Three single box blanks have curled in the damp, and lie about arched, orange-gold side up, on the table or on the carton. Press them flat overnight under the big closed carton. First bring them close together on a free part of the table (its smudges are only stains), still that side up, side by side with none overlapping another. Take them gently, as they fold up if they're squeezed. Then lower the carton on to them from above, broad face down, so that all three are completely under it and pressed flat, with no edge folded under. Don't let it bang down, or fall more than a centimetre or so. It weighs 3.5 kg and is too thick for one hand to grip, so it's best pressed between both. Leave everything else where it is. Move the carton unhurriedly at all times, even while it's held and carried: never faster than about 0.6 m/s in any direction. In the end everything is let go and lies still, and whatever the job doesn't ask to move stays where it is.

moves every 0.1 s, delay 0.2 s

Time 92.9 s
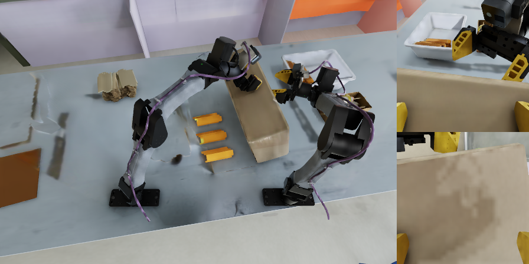C560 R574659399409507540541504591093 L554645397587541529532499405090

R470496500501492499500 L474543497494501509500
R471496501501493499500 L475545497494502508500
R473497502501493499500 L478546497494502508500
R474497502501494499500 L479547497494502508500
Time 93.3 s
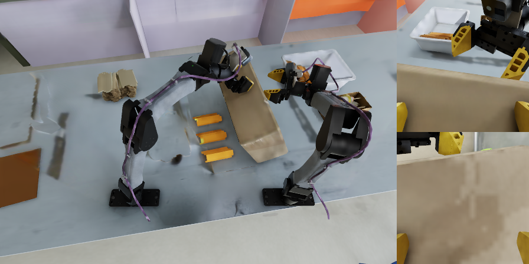C560 R566658398406507533533503594093 L545645395585542530534498406090

R498500506501500499500 L486545499494502507500
R521503509501507499500 L491544500495503507500
R531504511501510499500 L497542501495503506500
R543506512501513499500 L496544500495502507500
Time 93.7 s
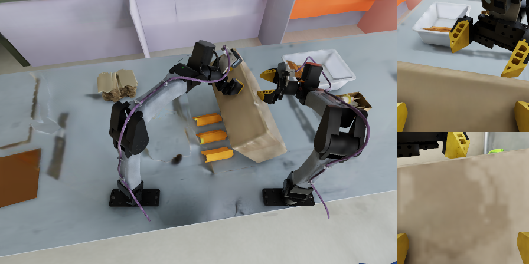C560 R560658397404507526527504596093 L537646393585543530534498406090

R549508512502515498500 L494545500494502508500
R551508512503516498500 L492546500493502509500
R552511512503516498500 L492548499493502509500
R552513512503515498500 L491549499493502509500
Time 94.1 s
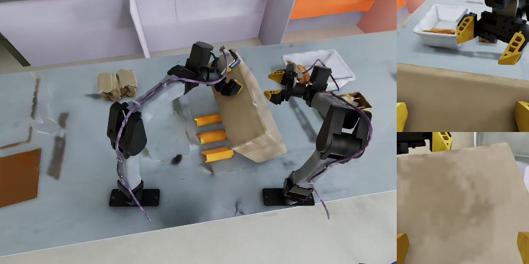C560 R570660398407507536536505593093 L536646393586541530534498406090

R551512513504515497500 L491551498492501509500
R549521513503514498500 L492551498492501509500
R546529512503513498500 L492551498493501508500
R542531512502511498500 L492551499493502508500
